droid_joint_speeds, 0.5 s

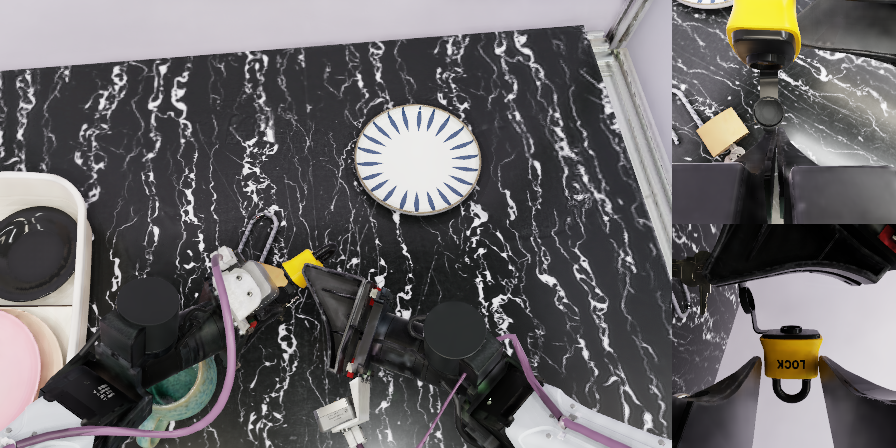R joints 40 78 24 44 -22 -106, 282 -23 192, 45 88 -17, -11 24 96, 47. L joints -37 80 35 19 21 11, 276 34 129, 45 -79 -41, -87 -49 -2, 2. Camera 55 -33 847, 41 -2 -91, -9 -100 -1

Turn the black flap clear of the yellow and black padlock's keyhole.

[-0.02, 0.00, 0.01, 0.00, -0.02, 0.00, 1.00, 0.01, 0.01, -0.01, 0.01, 0.02, 0.00, 1.00]
